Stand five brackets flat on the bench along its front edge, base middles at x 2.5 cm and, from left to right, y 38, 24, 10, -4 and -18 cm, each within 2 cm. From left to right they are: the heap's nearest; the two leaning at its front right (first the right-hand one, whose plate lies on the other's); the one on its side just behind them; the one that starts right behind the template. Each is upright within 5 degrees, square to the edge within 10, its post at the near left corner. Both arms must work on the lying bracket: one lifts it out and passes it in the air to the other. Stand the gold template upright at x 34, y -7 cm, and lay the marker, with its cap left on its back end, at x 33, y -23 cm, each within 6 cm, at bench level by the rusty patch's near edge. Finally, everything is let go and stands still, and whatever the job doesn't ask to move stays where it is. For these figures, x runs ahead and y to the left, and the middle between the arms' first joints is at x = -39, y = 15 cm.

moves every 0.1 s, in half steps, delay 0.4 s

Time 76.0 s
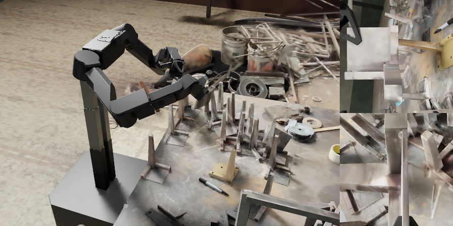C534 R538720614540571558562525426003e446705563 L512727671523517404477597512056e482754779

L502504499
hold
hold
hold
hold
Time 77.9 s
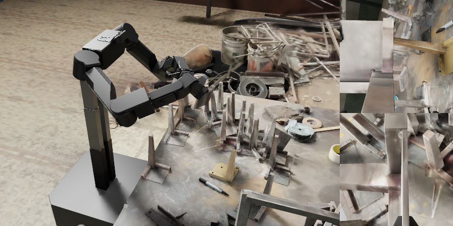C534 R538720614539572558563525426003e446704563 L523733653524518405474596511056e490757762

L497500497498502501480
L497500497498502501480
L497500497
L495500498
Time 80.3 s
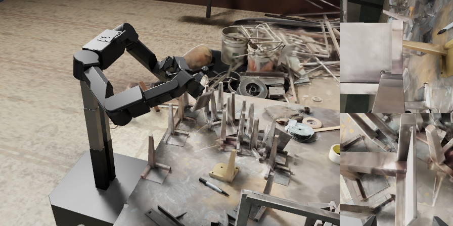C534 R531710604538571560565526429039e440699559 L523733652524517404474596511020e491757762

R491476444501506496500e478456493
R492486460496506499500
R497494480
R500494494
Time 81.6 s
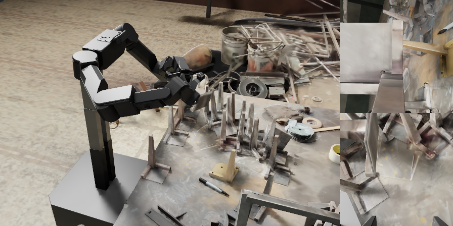C534 R525706581539571558563525427039e432690555 L523733652524517404474596511020e491757762

hold
hold
hold
L478520480512496515490
L458540460523490530490
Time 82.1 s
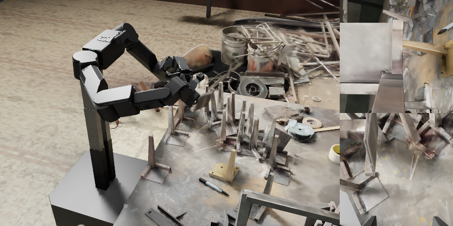C534 R525706581539571558563525427039e432690555 L523733652524517404474596511020e491758760

L435536438522490539490
L435532436524488543490
L447538440526486544490
L451550447531484546490e496504418
L450560450536484549490e519480453
L442564451541492543490
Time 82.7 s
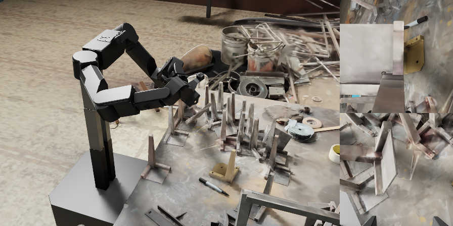C534 R525706581539571558563525427039e432690555 L514741644526541413453584526020e490763745

L441556447538492542490
L434550439534492543490e559438464
L441544449534496535490e574418476
L461544467534496524490
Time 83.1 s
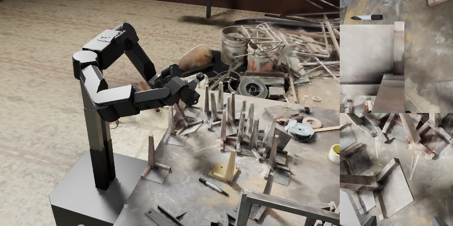C534 R525706581539571558563525427039e432690555 L505749634520567428424556532020e490764726

L481546483527492522490
L478546487522496520490e521464482
L478540487514498514490e517472488
L488538491508502504490
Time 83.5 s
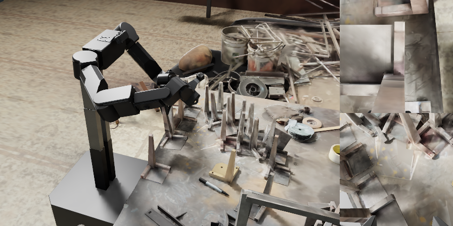C534 R525706581539571558563525427039e432690555 L492755622500584446409522534020e499753717

L498542501
L495546504e512486510
L491548505e518478515
L498544513508504497490
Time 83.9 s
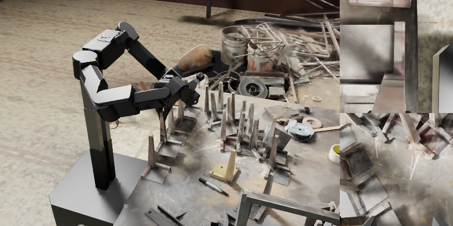C534 R525706581539571558563525427039e432690555 L489762619492590456405507531020e504746714

L511526513504500499540
L506516511503500501540e506492511
L503514509503500501537e505494509
L499522515506502500516
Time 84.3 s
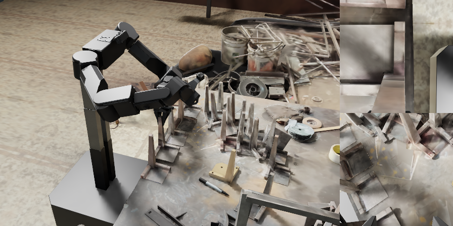C534 R525706581539571558563525427039e432690555 L487768617491590457406506532020e505743714

L496532518507502502500
L496532518508502504500
L498526513505500502500
L496518508
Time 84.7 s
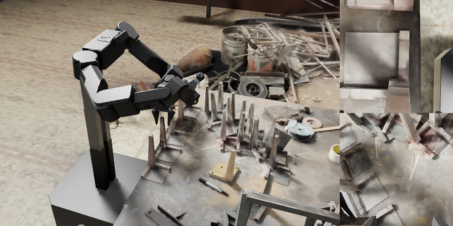C534 R525706581539571558563525427039e432690555 L489766616492589455405508531062e507741714

L496512506
L501506502
hold
hold
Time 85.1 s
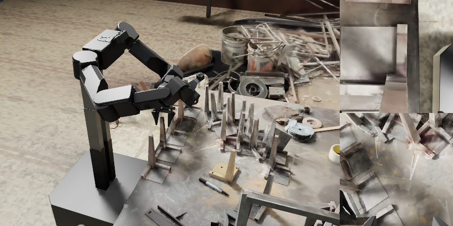C534 R525706581539571558563525427039e432690555 L488769618492590457406507532063e507741715

hold
L503474514
L507448525
L511410530e538438524
L514382527492500496500e549414523
L519376529494504489500
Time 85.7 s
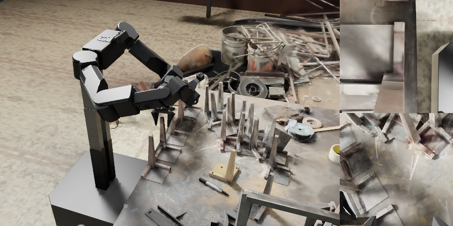C534 R525706581539571558563525427039e432690555 L488770619491590458406506532063e507741716

L504390530496504495500
L502406525495502498500e528426520
L509410518492502496500e531412523
L515430518497500491500
